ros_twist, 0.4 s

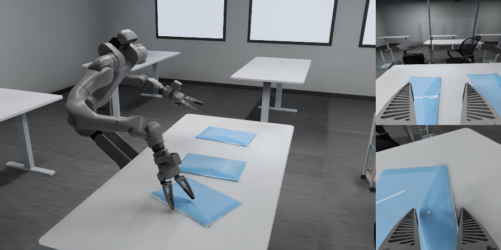R 520 -468 19, 54 -26 -80, -46 -89 -2, 103. L 343 265 213, 94 1 -34, 0 -100 -3, 119. Camera 982 -1666 838, -32 88 -34, 94 34 0

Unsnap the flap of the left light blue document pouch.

right_twist: {linear: {x: 0.001, y: 0.000, z: 0.009}, angular: {x: 0.02, y: 0.00, z: 0.00}}
right_gripper: {position: 0.078}
left_twist: {linear: {x: 0.000, y: 0.000, z: 0.000}, angular: {x: 0.00, y: 0.00, z: 0.00}}
left_gripper: {position: 0.119}
